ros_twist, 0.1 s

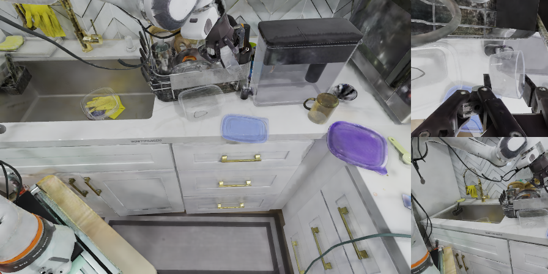R 685 -157 185, 39 -17 -90, 70 -59 41, 38. Camera 163 -448 569, 49 36 -79, 59 -81 0

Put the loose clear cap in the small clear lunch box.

twist: {linear: {x: -0.112, y: 0.041, z: -0.058}, angular: {x: -0.06, y: 0.06, z: 0.09}}
gripper: {position: 0.037}
